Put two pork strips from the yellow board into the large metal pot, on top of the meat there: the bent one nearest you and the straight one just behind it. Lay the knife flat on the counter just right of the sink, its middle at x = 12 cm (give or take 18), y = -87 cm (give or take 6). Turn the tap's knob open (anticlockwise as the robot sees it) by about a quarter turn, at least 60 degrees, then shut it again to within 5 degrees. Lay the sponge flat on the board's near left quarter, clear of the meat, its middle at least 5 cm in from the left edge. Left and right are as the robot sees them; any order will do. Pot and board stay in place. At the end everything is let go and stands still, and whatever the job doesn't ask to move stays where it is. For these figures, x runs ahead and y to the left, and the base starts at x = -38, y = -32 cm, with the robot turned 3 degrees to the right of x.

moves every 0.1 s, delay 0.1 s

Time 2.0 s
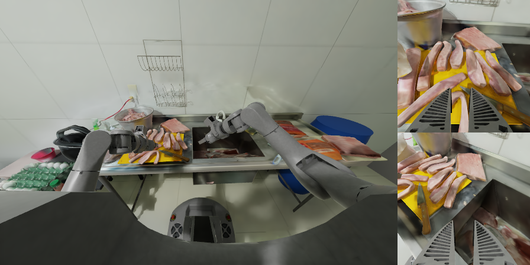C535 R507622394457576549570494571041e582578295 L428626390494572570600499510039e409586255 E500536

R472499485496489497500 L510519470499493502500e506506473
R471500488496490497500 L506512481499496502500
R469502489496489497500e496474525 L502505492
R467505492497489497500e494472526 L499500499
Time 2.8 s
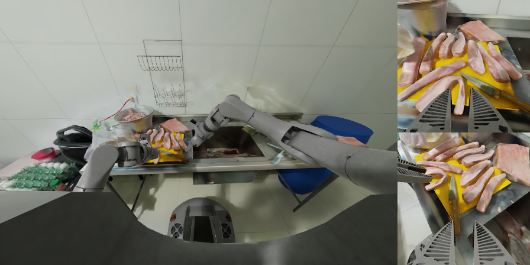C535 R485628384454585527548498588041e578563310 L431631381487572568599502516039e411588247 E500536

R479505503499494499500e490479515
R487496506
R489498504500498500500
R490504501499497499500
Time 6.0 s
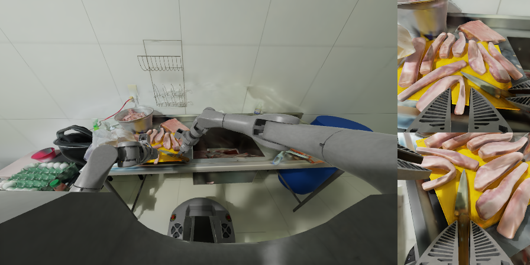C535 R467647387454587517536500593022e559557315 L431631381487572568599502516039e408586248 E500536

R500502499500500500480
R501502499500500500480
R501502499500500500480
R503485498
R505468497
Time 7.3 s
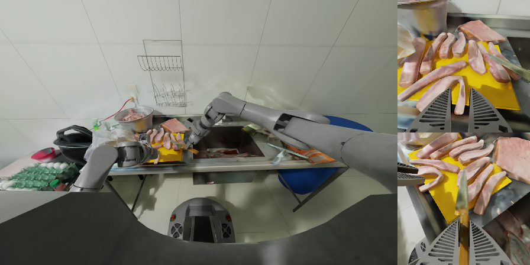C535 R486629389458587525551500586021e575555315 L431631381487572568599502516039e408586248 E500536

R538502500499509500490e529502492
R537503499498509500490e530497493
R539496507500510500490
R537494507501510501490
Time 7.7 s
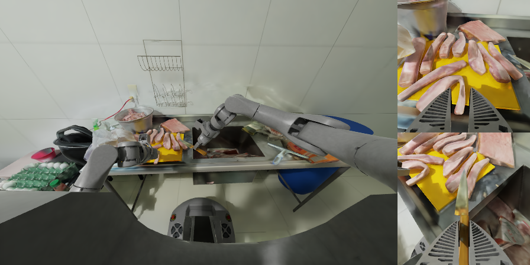C535 R500629389462587530562500578021e585557312 L431631381487572568599502516039e408586248 E500536

R537500501499510500490
R538502500499510500490e527495490
R537501501499509500490e529491490
R539495508501510500490
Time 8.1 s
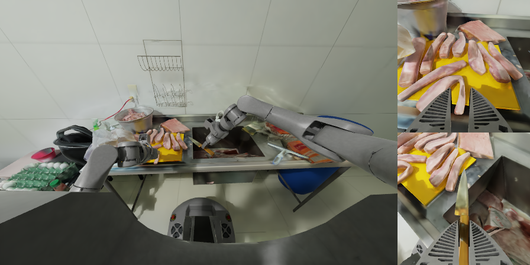C535 R514630390466588535572501569021e594558307 L431631381487572568599502516039e408586248 E500536

R537495508501510501490
R536499504499509501490
R537500503499509500490e522491489
R536499504500509500490e522490489
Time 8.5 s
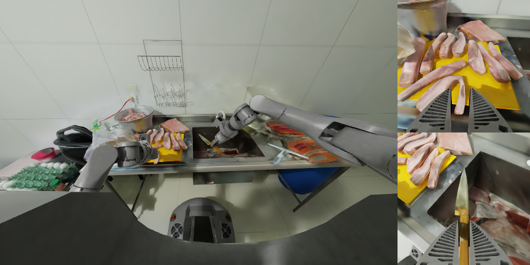C535 R529629392471587539581500559021e602556303 L431631381487572568599502516039e408586248 E500536

R537494508501509501490
R537496508500509501490
R537499506500509501490
R537500505500508500490
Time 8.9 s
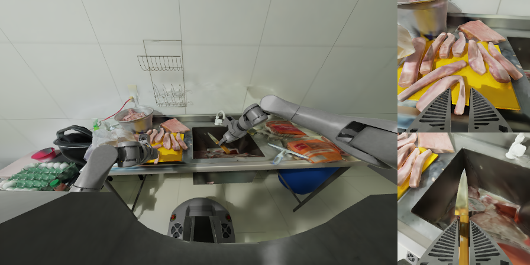C535 R544628395476587543587500549021e609553299 L431631381487572568599502516039e408586248 E500536

R536500504499508500490
R535499505499508501490
R537500506500508501490
R536500506500508501490
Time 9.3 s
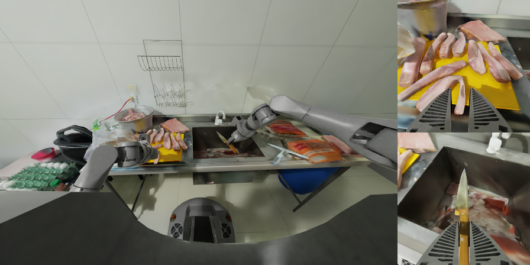C535 R558628397481587545592500539021e614552295 L431631381487572568599502516039e408586248 E500536

R537501506500507501490
R536500507500507501490
R539501508500507500490
R538500508500507500490
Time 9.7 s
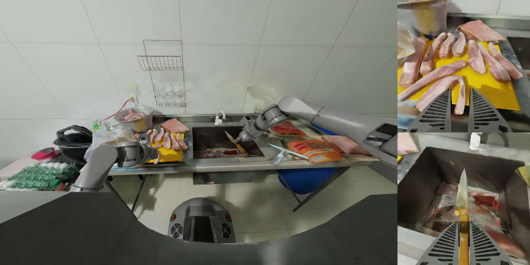C535 R572629399484587546595501531021e618550291 L431631381487572568599502516039e408586248 E500536

R538500508500507500490
R537500509501507500490
R537500509501507500490
R537501509500506500490
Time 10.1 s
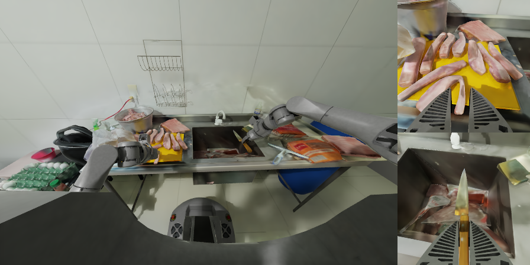C535 R586630401489587547598501522021e619549289 L431631381487572568599502516039e408586248 E500536

R538500509500506500490
R538499509500506500490
R537500508500507500490
R537500508501507500490
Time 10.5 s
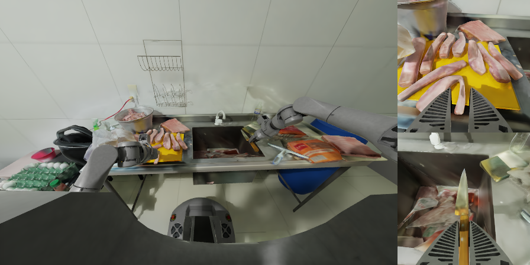C535 R600631404493587548599501513021e620548289 L431631381487572568599502516039e408586248 E500536

R537499509501506500490
R538499509500506500490
R536500509500506500490
R533501509500506500490
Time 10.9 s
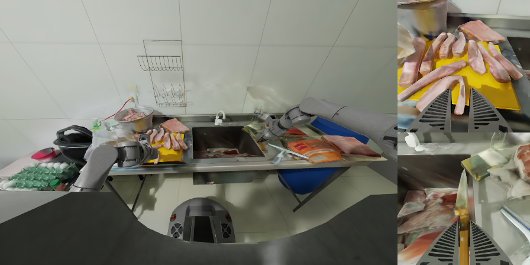C535 R615632407497587548600501505021e620547290 L431631381487572568599502516040e408586248 E500536

R520500506501503500490
R516501506501502500490
R519505504501502500490
R520506505501503500490
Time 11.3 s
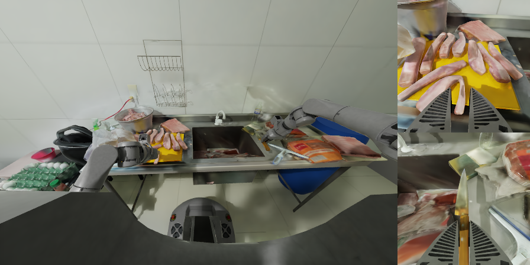C535 R625634408500587549600500500021e619547291 L431631381487572568599502516040e408586248 E500536

R510502504e495504504
R507503503
R506510499
R507509499
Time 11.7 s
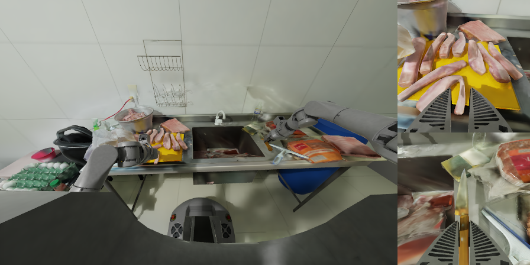C535 R630636410501587549600500498021e618549292 L431631381487572568599502516040e408586248 E500536

R505505502
R504504502
R504503502
R504502503
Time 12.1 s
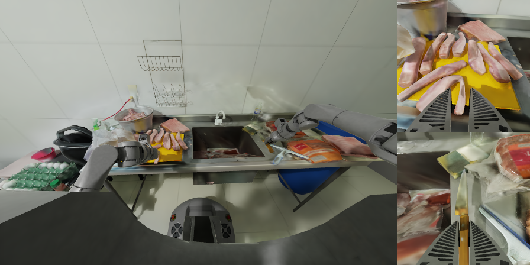C535 R633639409501587549600500498021e617549292 L431631381487572568599502516040e408586248 E500536

R504501503
R503500503
R501499503
R500498502
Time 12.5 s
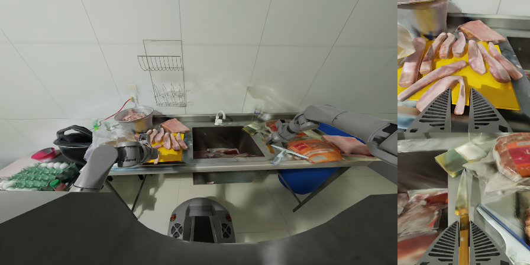C535 R634640409501587549600500498021e617550293 L431631381487572568599502516040e408586248 E500536

R499498502
R499498502
R499498502
R499498502
R499498502
R499498502
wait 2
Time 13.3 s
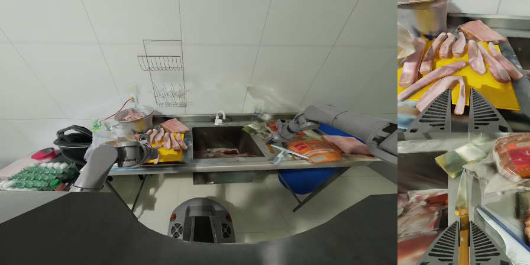C535 R634640410501587549600500498021e617550293 L431631381487572568599502516040e408586248 E500536

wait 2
R500510502499501500490 L500513503
R500520503499503500490 L501526505
R499521503 L498530506
R499520500 L496527507
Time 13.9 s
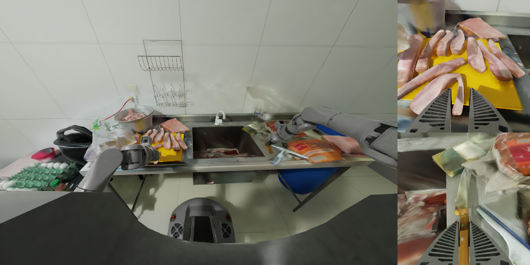C535 R634643411502587549600500496021e615551295 L432638382488572568599501516040e408586247 E500536

R500516498 L495521508e504503501
R500513497 L496517507e506504501
R500509498 L500511505
R500507498 L500506504
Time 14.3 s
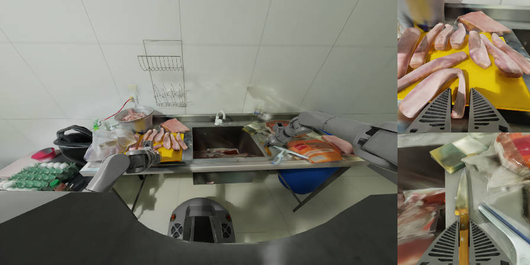C535 R634648411502587549600500495021e613553295 L431646384487572568599502516040e408586248 E500536

R500504498500500500525 L499502503501499499460
R501503498500500500525 L499500502501499500460
R501502498500500500523 L499501501500500500478
R501502498500500500505 L498500501500500500481
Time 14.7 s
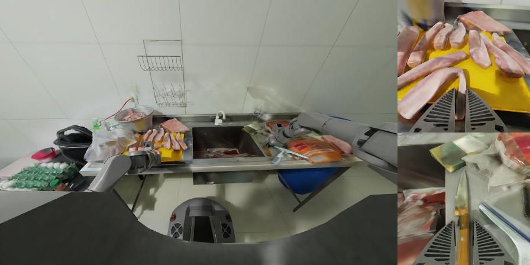C535 R634649411502587549600500496041e613554295 L431647385488572568599501517020e408586248 E500536

R501502498 L498500501500500500481
R500501500 L499500500500500500481
hold
R499483499 L499483502501500500490
R499466497 L499466504503500501490
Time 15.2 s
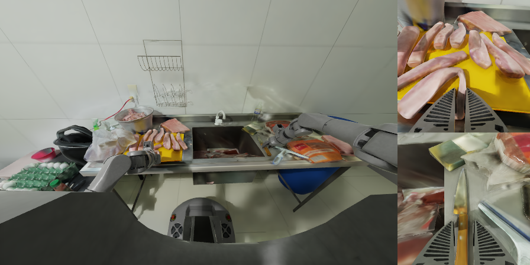C535 R634649410502587549600500496043e614553294 L430646385488572568599501517019e408586248 E500536

R500458494 L501456508504500501490
R500457493502500500500 L501457509504500500490e509506508
R495464487508500500512 L496459514504500500490e508504513
R493474478514501499512 L494462518504499500490
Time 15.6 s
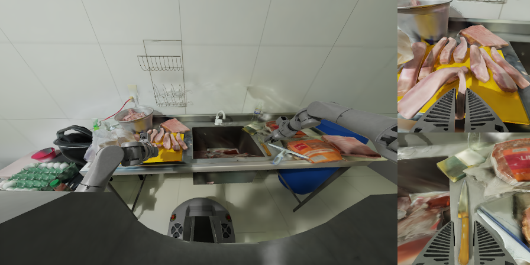C535 R632632410501585553600501496046e620548288 L429631388486569571598502518019e410587250 E500536

R493493469516501497507e534493422 L489467523504499501490
R492503466517501497500e526485427 L487472525504499500490
R488516462516500498500 L483478526503498500490
R488515464516501498500 L482480526503498500490
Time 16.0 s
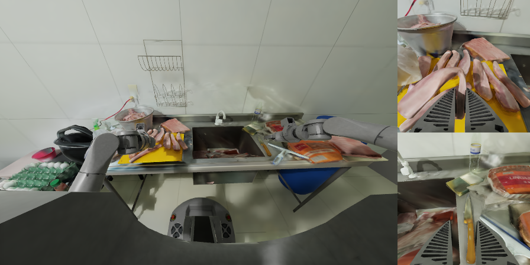C535 R628623404504568573600501495054e631545263 L423619396484565574598502520019e410586257 E500536

R486522459517501498500e501511442 L482481527e487486520
R480526451521501498500e497519437 L479480527503498501490e485484520
R476522448524501498500e490533431 L479479528503498501490
R474520444526501499500e481548428 L480479528503498501490
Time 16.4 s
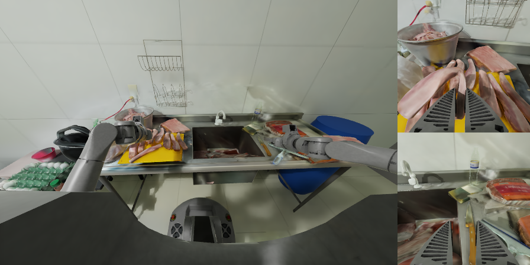C535 R625623401506552585600498494054e631549249 L416613406482563576598502522019e406581265 E500536

R477520443525501501500e471555432 L479479528503498501490
R482518452520502503500 L478479528503498501490
R492508478511502502500 L478479528503498500490
R499501495504502501500 L478478528503497500490
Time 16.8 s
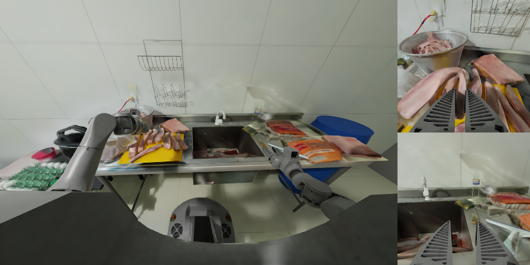C535 R616628384507524597600499494054e623565229 L408606417480561577597502524019e403576273 E500536

R501498502 L478479528503497501490
L478480529502498501490e491477520
L477482529501498500490e491473524
L476481529500497499490
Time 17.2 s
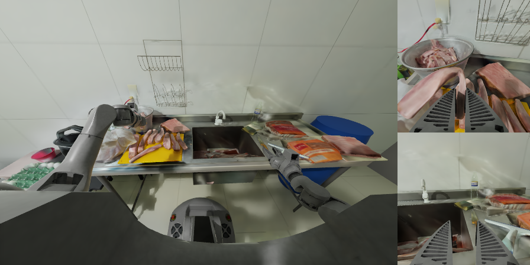C535 R616628384508522597600500492054e621567228 L400601427477559577596502527019e401569281 E500536

L477483530498497498490
L476484531497498499490
L477487528496498499490
L480488524496498498490
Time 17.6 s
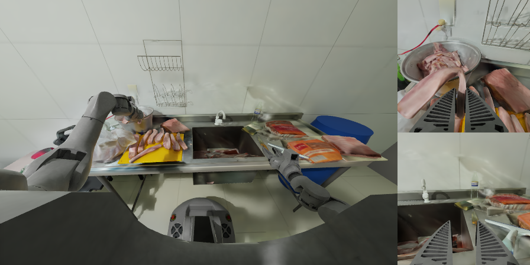C535 R616628384508522597600499492054e621568228 L392598438476563574595501530019e401558292 E500536

L484489520496498498490e501462525
L490490512e499474514
L491489511499499499490
L493495511498499499490
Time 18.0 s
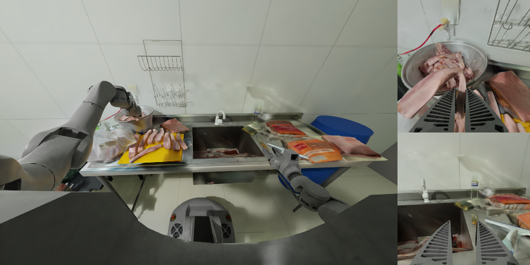C535 R616628384508522597600499492054e621568228 L387597444476568570595502531019e401546301 E500536

L491494511498499499490
L495494510
L496494509499499499490
L497496508e504481510
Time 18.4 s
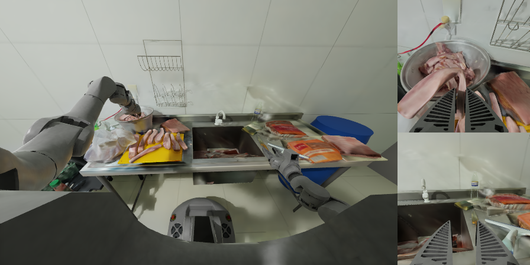C535 R616628384508522597600499492054e621568228 L384597447476570567595502532019e403538305 E500536

L498494508499499499490
L495493507
L496493507500500499490
L499496505
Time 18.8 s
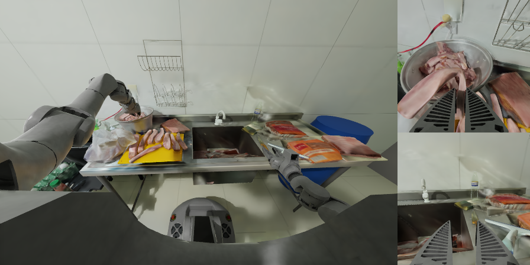C535 R616628384508522597600499492054e621568228 L383597449476572565594501533019e404532309 E500536

L499495504
L500497503
L501498502
L501498502
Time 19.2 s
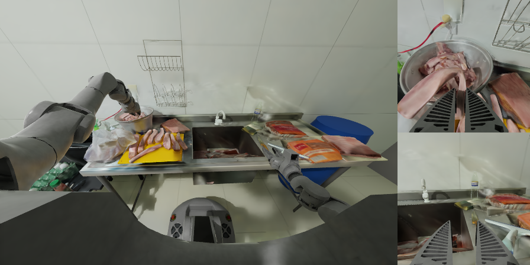C535 R616628384508522597600499492054e621568228 L382596450477572565595501533019e405530310 E500536

L501498502
hold
hold
hold
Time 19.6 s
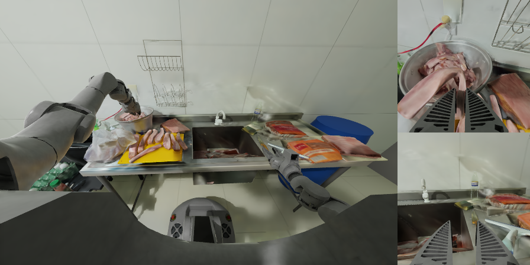C535 R616628384508522597600499492054e621568228 L383596451477572565595501533019e405530310 E500536

hold
B504502501
B509504502
B513506503
B517508503
B519509503
B520509503
B520509503
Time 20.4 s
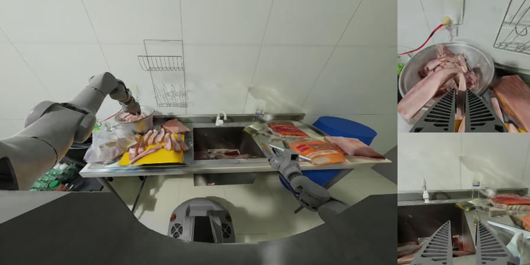C536 R614633381509522597600499491054e616573224 L381601451478572566595501531019e402535310 E500536

B520509503
B520510503
B520510503
B520510503
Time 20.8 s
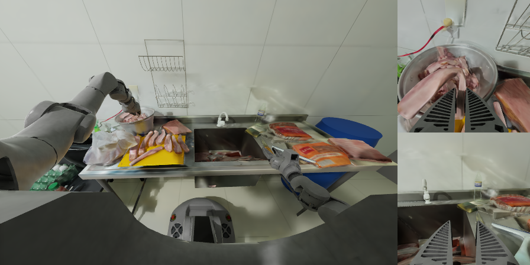C535 R614629384509522597600499491054e616568227 L381596453478572566595501531019e402531312 E500536

B520510503
B520509503
B520509503
B520509504
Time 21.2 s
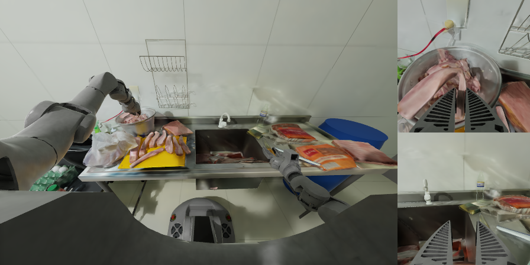C534 R615627388507522597600499493054e621566232 L381594453476572565594501533019e404529313 E500536

B520510504
B520510504
B520510503
B520510503
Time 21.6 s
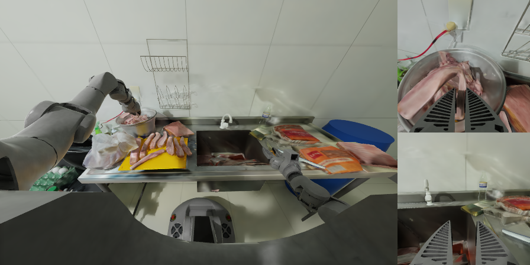C535 R616630387508522597600499492054e621570230 L383598453477572565595501533019e405532312 E500536

B520509503
B520509503
B520509503
B520509503
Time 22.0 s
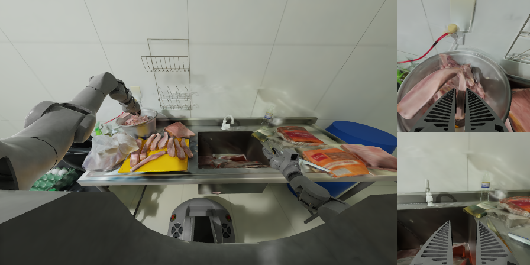C535 R614627385507522597600499493054e620567229 L381595451477572565594501533019e404529310 E500536

B520510503
B520510504
B520510504
B520510503
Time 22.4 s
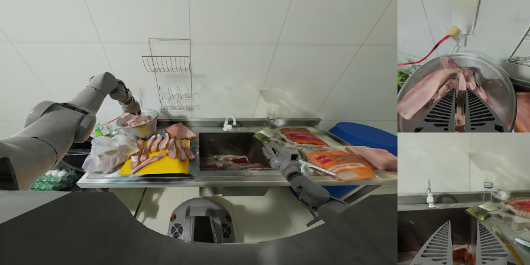C535 R614625383508522597600499492054e618564226 L380592450477572565595501532019e402527309 E500536

B520509503
B520509503
B520509503
B520509503
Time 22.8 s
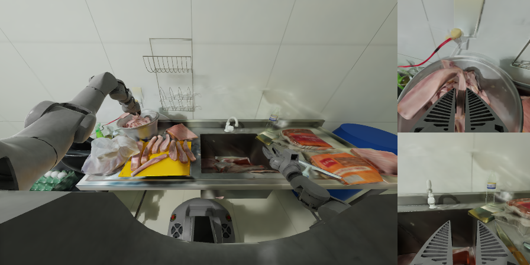C534 R616624389507522597600499493054e623563232 L382591453476572565594501533019e406526313 E500536

B520510503
B520510504
B520510504
B520510503
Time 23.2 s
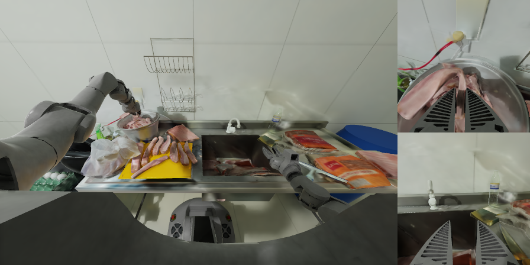C535 R616629386508522597600499492054e621568229 L383596452477572565595501532019e405531312 E500536

B520509503
B520509503
B520509503
B520509503
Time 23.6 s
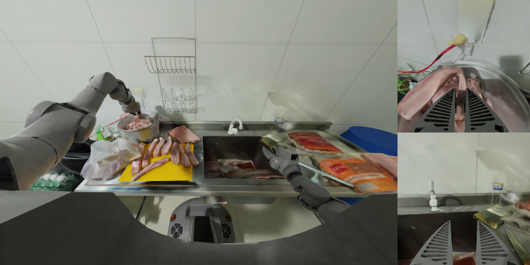C535 R615630386508522597600499492054e620569229 L382597453477572565595501532019e404532312 E500536

B520510503
B515508503
B511506502
B506504501
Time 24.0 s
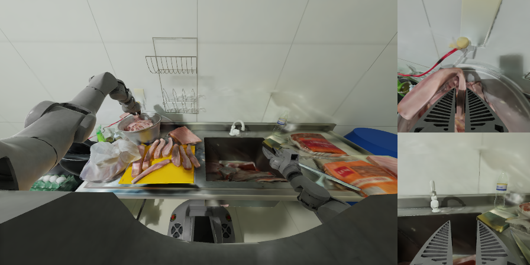C535 R617628385507522597600499493054e623567228 L383595450476572565594501533019e406530309 E500536

hold
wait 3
L500503499
L500505499
L499507499
